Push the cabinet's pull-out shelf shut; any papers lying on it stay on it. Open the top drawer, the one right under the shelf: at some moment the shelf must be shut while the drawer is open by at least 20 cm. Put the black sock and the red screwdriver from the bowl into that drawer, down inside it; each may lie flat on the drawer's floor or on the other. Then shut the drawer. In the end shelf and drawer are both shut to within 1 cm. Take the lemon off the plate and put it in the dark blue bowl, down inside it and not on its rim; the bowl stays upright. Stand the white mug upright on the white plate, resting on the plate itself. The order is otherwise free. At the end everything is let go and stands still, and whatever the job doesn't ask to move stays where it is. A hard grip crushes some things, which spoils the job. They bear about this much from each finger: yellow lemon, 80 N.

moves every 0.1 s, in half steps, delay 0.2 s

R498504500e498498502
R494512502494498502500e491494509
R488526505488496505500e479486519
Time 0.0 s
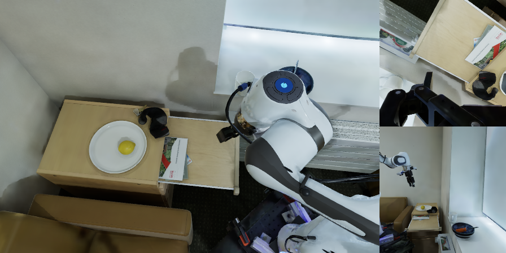C564 R536680336494598520409503458084e619607233

R479542509480492507500e464476534
R473558520473490512500e447468552
R468572530467488516500e435462570
R465584540463490522500e424460589
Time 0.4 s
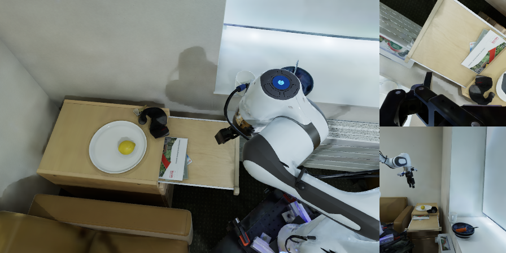C564 R534684335491599512410497456084e616606236

R461592551462490527500e415460608
R460600563462494531500e410464626
R465608572462498537500e409472644
R469618584467502540500e412482660
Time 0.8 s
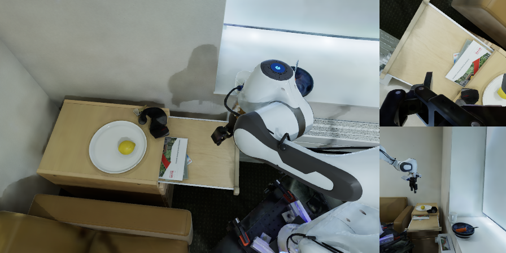C564 R529700339477597490414475455084e606601250

R482628593471508542500e419496672
R495640603475514542500e428510683
R509650608481520541500e438526688
R525660609487526539500e450542690
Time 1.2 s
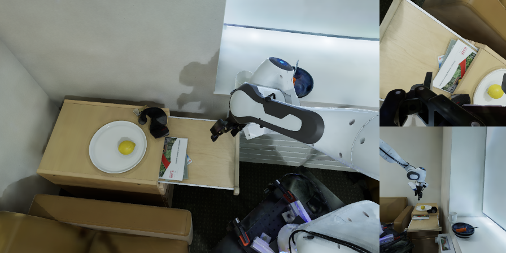C564 R528717348459589478419454464084e597599268

R545670605492530533500e462556687
R563678598498534528500e476570682
R574682585501536522500e491582673
R583684571503538516500e503590662
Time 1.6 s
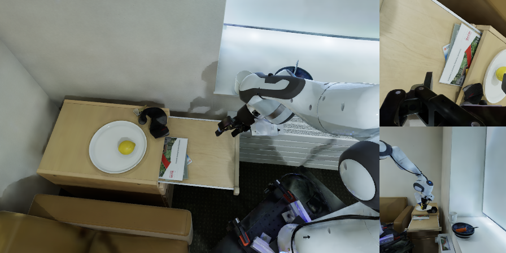C564 R535741361441578480425437480084e591605293

R590682552505536510500e512596648
R593676536504536504500e519598631
R594664522504532500500e524598615
R591650510504530496500e526592596
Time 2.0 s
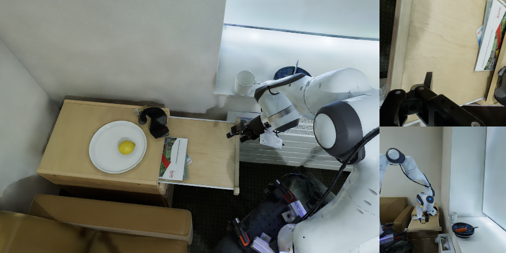C564 R549768367433574493426433495084e591616314

R584630502504526494500e527584578
R572608499504522494500e524572563
R556584500504516494500e521556545
R538556505506510494500e514538529
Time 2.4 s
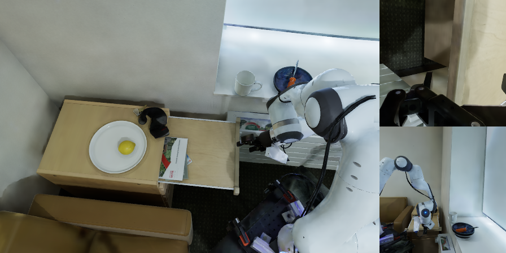C564 R562789365434575502425434506084e595628327

R523530511506506496500e507522516
R511512513506504496500
R507502516
R507500514
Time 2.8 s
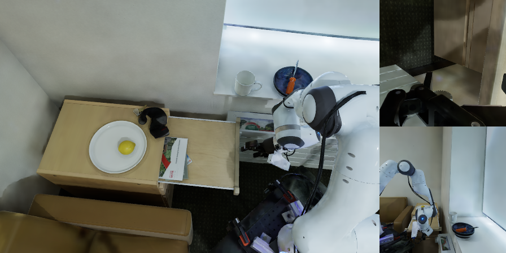C564 R566795364435576505425435509084e597634331

R507500512
R505500512
R505500508
R502500506
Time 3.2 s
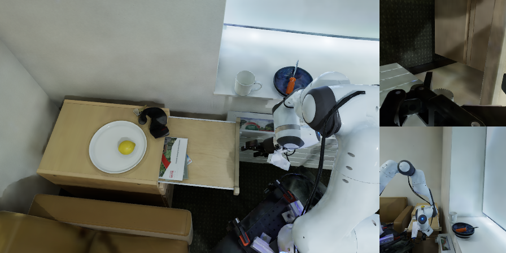C564 R566796365436576506424436509084e597634331

hold
hold
hold
hold
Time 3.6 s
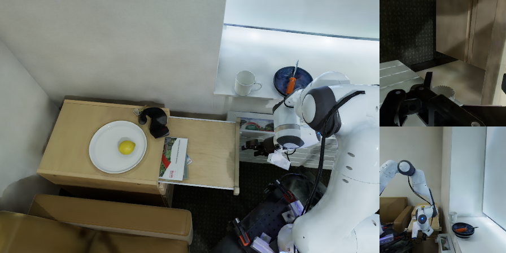C564 R567796366436577507424436508084e596634331

R488498501500500502460
R478498501500500504460
R470500502500500504460
R464500502500498506460
R462502503498498506466
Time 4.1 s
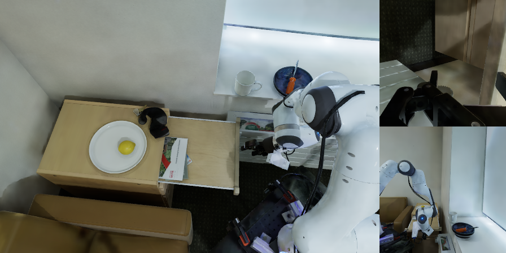C564 R565795366436576508424435508064e596634331

R460504503498500506474
R500500500500500500500
R500500500500500500509
R508500499500500500517
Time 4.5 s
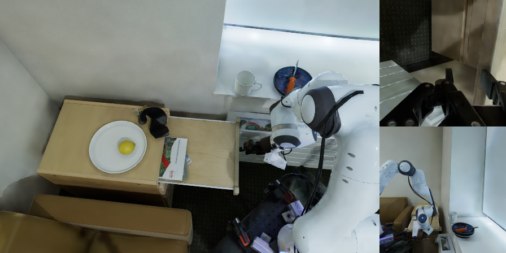C564 R561795366435575508425434508030e596634331

R506500500500500500517
R504498500500500502509
hold
hold
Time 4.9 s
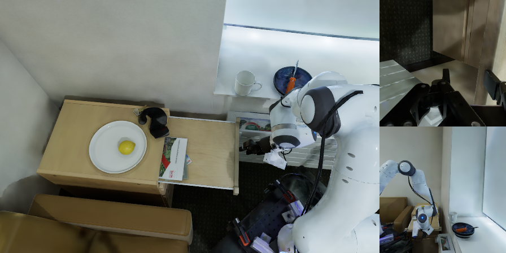C564 R563795366436576508424435508047e595634331

hold
R494498498500500504483
R488498499498500504483
R486500499498500506486
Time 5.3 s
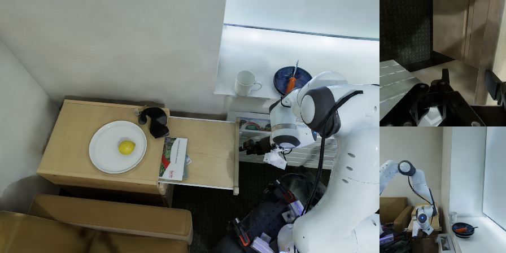C564 R562795366436576508424435508040e595634331

R484502499498500506495
R480502499498500506500
R478504501
R468504502498500506500
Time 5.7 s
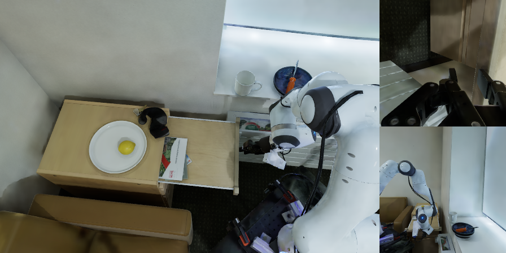C564 R561795366434575508425434508030e595634331

R458504505499500508500
R444504506499500512500
R432504506499500514500
R422504507499500516500
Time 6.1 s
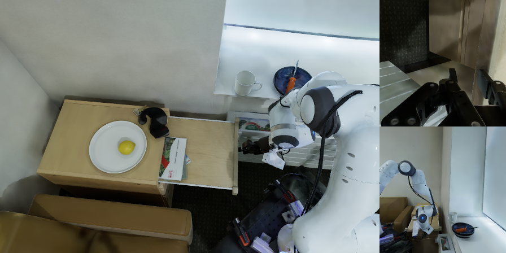C564 R558795367433574507426433508030e595635332

R416504510501500516500
R402504510501500518500
R391504511501500520500
R410504510501498516500
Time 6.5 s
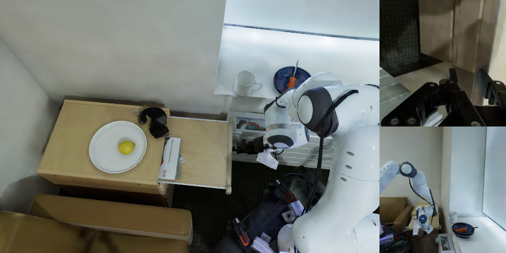C564 R549795367429570508431428508030e594637333

R406504510501498518500
R402504510501498518500
R412502510501500516500
R405502512501500518500
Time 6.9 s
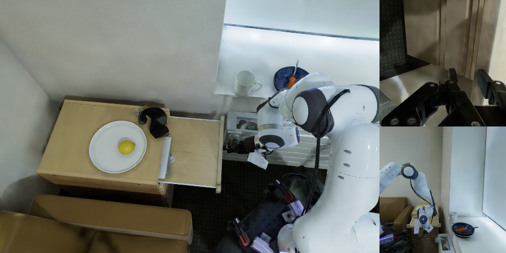C564 R539795368425565508435424507030e592640335

R397502513501500520500
R389502513501500522500
R381502514501500522500
R379502514501500522500
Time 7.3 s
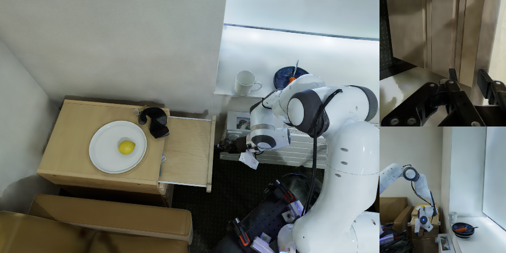C564 R525795370419559509442419506030e589644337

R377502516501500522500
R399502513501500520500
R401502513501500520500
R399502515501500520500
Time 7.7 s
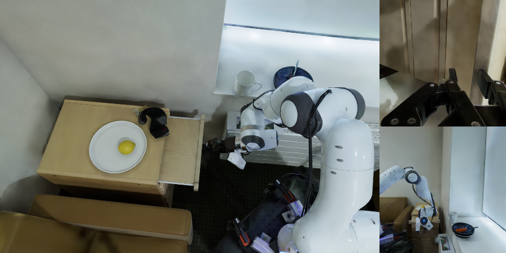C564 R512795371415552509448415506030e586649339

R391502515501500520500
R409502514501500518500
R403502514501500518500
R399502515501500520500
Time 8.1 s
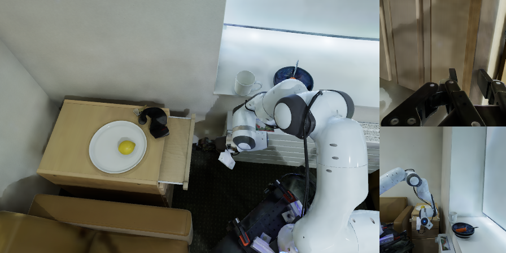C564 R499796373411545509455411505030e583655340

R409502514501500518500
R411502514501500516500
R419502511501502516500
R437502510501502512500
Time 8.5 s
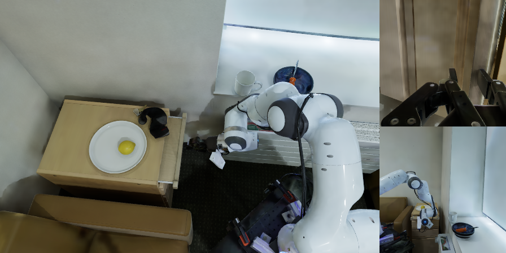C564 R490796374409539509461408504030e580659341

R447502510501502510500
R452502509501500508500
R456502509
R456502507
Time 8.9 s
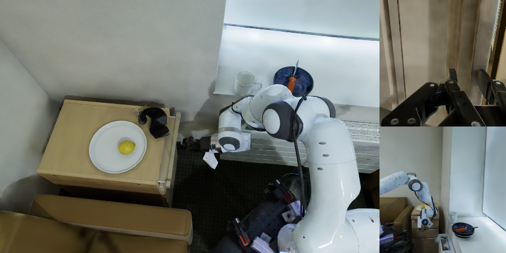C564 R482796375407536510465407504030e577663341

R458502507
R460502505
R462502504
R464502504
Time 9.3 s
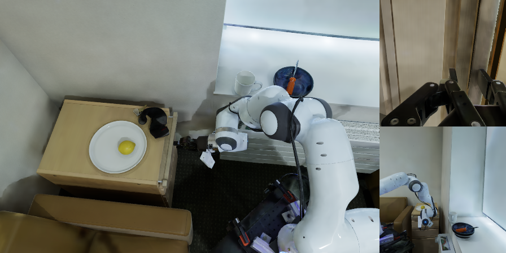C564 R479796375407535510466406503030e576665341

R464502504
R464502504
R470502504
R474504504
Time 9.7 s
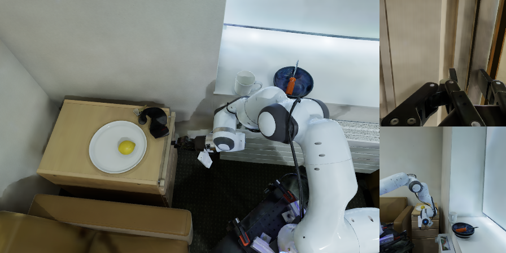C564 R477795375406534510466406502030e575666341

R480504501
R482504501
R484504501
R484504501
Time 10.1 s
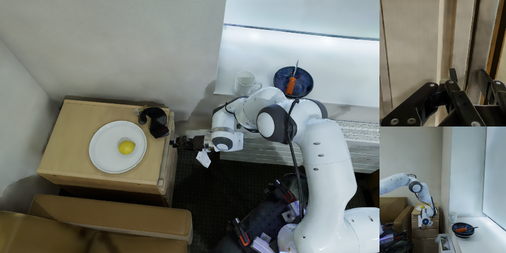C564 R475795376406533510467406502030e574666341

R486504501
R488504501
R488504501
R508514497
R528524496
R528552494
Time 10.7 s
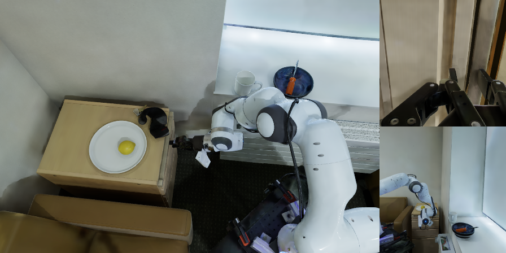C564 R475796376406534510466406503030e574667341

R530578496
R524568496
R512558497
R502544496
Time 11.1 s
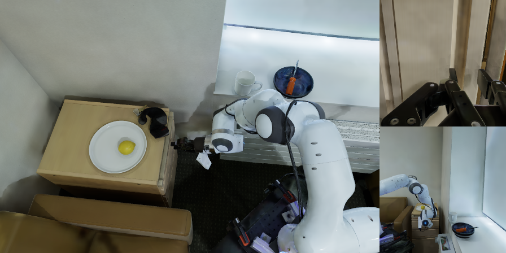C564 R477803376407535511465406505030e574671341

R492526499504496502500
R488516499504494502500
R486508499504494502500
R488506499
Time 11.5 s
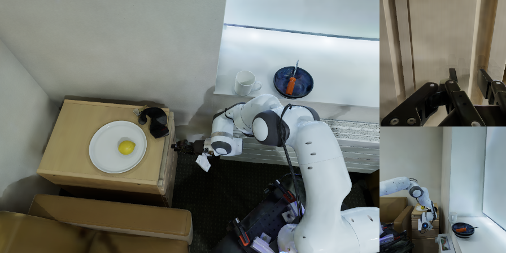C564 R475808376407534511466406505030e573677342

R492506499
R494508496
R498510498
R498510498
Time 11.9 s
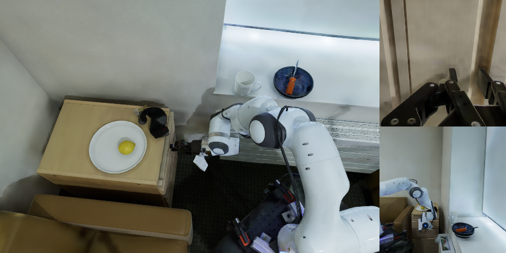C564 R473808376406534511467406504030e571679341

R502514498
R506516496
R508520495
R510524495
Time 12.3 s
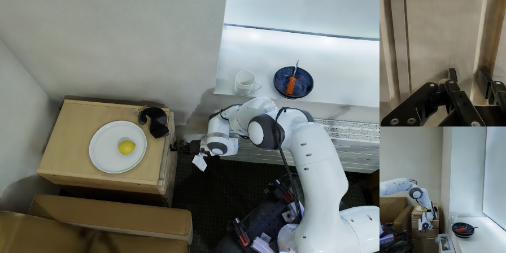C564 R472810376406533511467406504030e570680341

R514530495
R518538495
R530544492
R542550491
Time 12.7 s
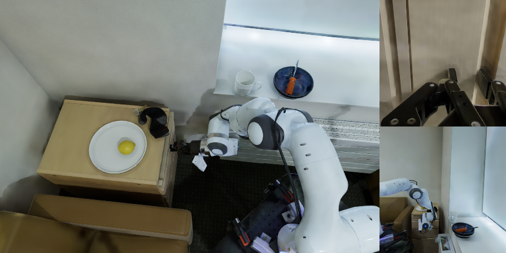C564 R472810376406533511468405504030e570681341

R563550488
R587550486500498494500
R615550482499498492500
R643550479497498490500
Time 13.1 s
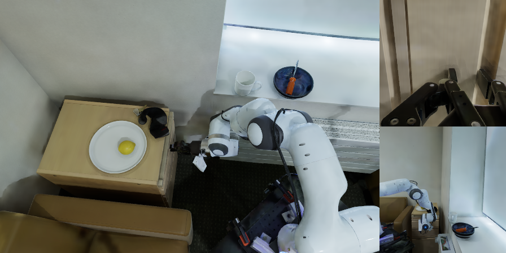C564 R472810376405530511471404503030e572682341

R633550479499498488500
R625550480499498486500
R631550479501498484500
R643550479501498482500
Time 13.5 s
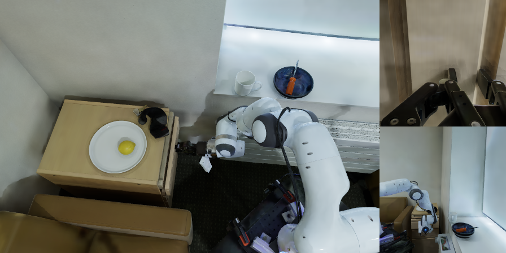C564 R481810376404527511474404504030e576682343

R651548476501498482500
R633548479501498482500
R641548477501500482500
R647548476501500482500
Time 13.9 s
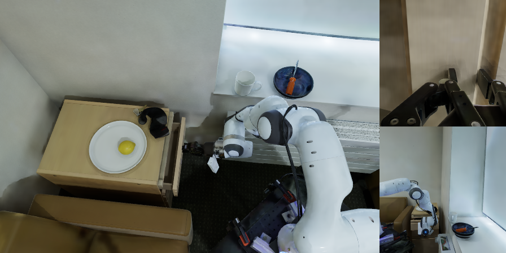C564 R491810375404527510474404504030e581680344

R649548476501500482500
R659548475501500484500
R635548477501500484500
R639548477501500482500
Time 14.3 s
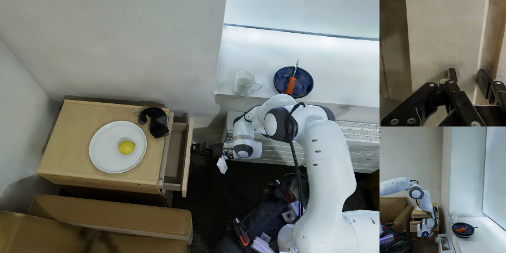C564 R503810374404527510474404504030e586678345

R635548477501500482500
R645548474501498482500
R655548474501500482500
R635548475501500482500
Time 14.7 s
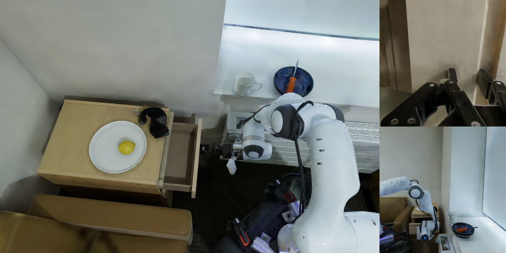C564 R513810373404526510474404504030e592676345

R629548475501500482500
R617544476499500482500
R613542477499500482500
R595522478499500482500
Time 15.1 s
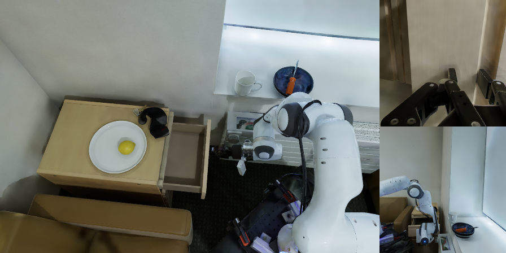C564 R523811372404527510474404504030e596675345

R581502481501500484500
R573486481501500484500
R569472479501500486500
R557472478499500490500
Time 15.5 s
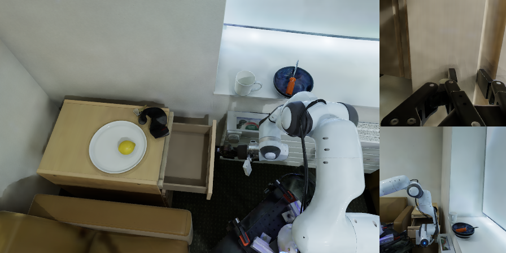C564 R529811371405529510471404504030e598673345

R544472475500498494500
R530476472
R524480470
R520482469
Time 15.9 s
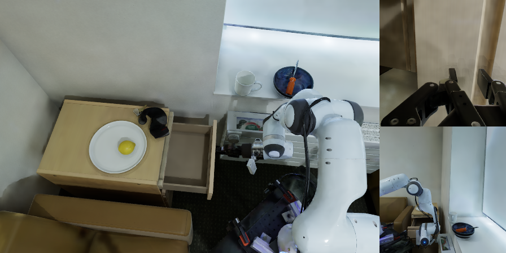C564 R534809373406533512467406504030e599670345

R520482471
R518482475
R515484481
R509490489
